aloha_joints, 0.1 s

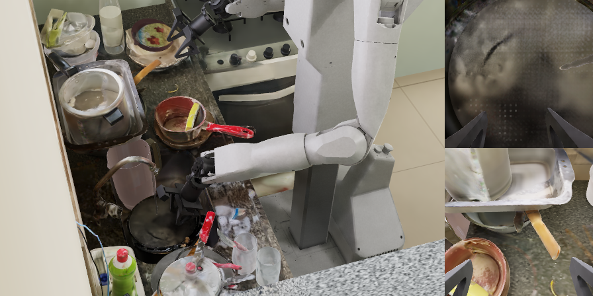R joints 24 -20 5 129 -32 -46 -24, 454 -239 402, 81 0 -59, 0 -100 -1, 89. L joints 15 29 -42 -73 62 34 -29, 591 218 110, 48 0 -88, -1 -100 0, 55. Torso joints -42. Base. Head 0 60. Camera 924 1655 1894, -22 -67 -71, -95 32 0
[0.267, 0.514, -0.734, -1.275, 1.081, 0.600, -0.514, 0.61, 0.414, -0.357, 0.082, 2.260, -0.552, -0.804, -0.423, 0.99, -0.042, 0.000, 0.000, 0.000, 0.000, 1.046]

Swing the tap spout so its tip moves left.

[0.267, 0.514, -0.733, -1.276, 1.082, 0.600, -0.515, 0.64, 0.414, -0.357, 0.082, 2.260, -0.552, -0.804, -0.423, 0.99, -0.042, 0.000, 0.000, 0.000, 0.000, 1.044]
